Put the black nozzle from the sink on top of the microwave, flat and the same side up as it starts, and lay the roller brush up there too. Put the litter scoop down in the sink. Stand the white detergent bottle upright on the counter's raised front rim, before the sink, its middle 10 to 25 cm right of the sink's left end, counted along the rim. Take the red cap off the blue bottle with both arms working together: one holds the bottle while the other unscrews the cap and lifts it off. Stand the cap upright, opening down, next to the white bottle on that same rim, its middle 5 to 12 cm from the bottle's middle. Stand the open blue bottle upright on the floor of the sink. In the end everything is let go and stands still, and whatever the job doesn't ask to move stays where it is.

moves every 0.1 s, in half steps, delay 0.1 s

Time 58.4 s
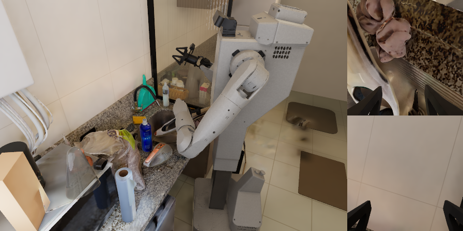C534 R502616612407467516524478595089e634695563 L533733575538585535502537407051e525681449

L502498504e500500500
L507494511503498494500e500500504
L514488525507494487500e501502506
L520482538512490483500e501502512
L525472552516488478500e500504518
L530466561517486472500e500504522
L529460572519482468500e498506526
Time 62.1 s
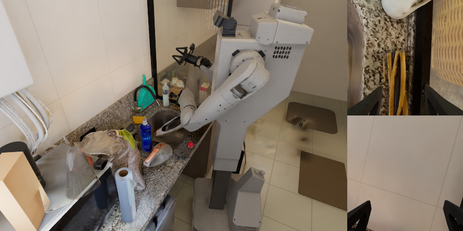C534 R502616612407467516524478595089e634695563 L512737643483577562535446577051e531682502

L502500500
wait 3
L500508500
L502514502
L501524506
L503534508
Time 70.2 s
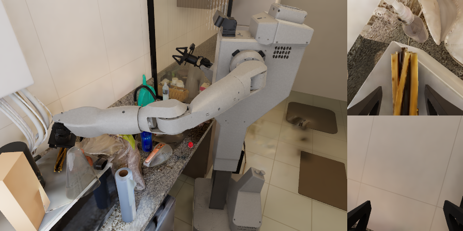C534 R502616612407467516524478595089e634695563 L374671436462587532592533520051e502613407

hold
L498500496
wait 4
L507480493
L515462489
L537438488502502500500
L553418491504504498500
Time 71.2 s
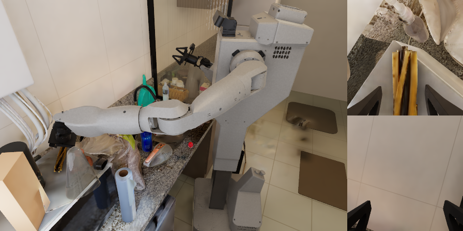C534 R502616612407467516524478595089e634695563 L376667435461586532592534521052e506611403

L588430522507508493500
L611448548509510489500
L628480580513516485500
L625500587512518483500
L624526597512520481500
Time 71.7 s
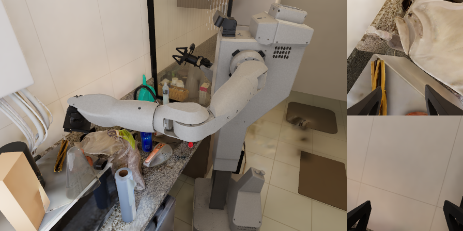C534 R502616612407467516524478595089e634695563 L399653447469585542595527516052e518607390

L622538603512518481500
L619546605512518483500
L615548606510518483500
L607556608510518483505
L601558609511518485505
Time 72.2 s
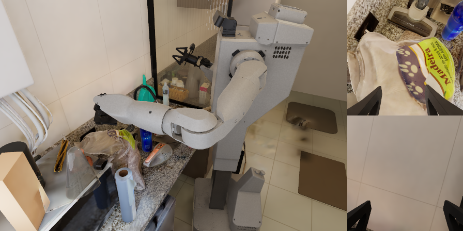C534 R502616612407467516524478595089e634695563 L424662474486583554599514504053e523610386

L597566609509516485500
L597570611507516485500
L589564608509516485500
L582556601509516487500
L568550582507512489500
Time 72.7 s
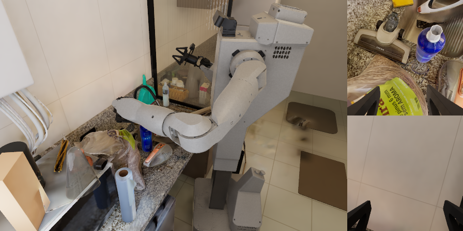C534 R502616612407467516524478595089e634695563 L443676498499579561600505495056e521617389

L563546574505512491500
L554538561503510492500
L547532554503508492500
L538522541503506494500
L533518531503506494500
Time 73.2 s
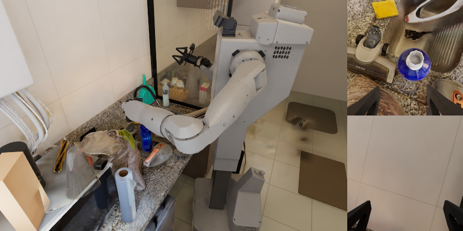C534 R502616612407467516524478595089e634695563 L452684512505577564599502490056e517622393

L524510516502504496500
L517506506
L512502503
L510502503
L510502503
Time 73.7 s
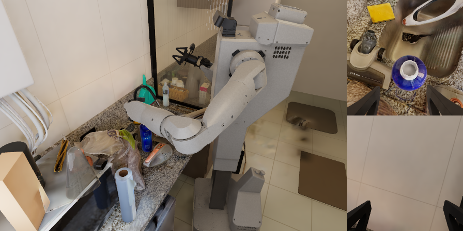C534 R502616612407467516524478595089e634695563 L454685514506577564599502489056e517623395

L508502501
L508502499
L504502500
hold
hold
hold
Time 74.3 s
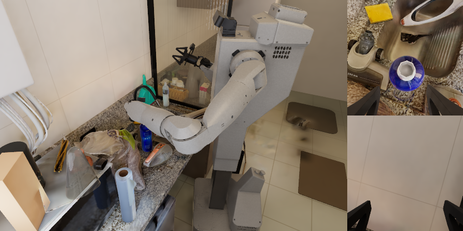C534 R502616612407467516524478595089e634695563 L455686514507576564599501488056e516624395

L503508508
L507516515
L510526525
L511534533
L507532533500502498493
L507530527500502498493
L500522518500500500493e497526514
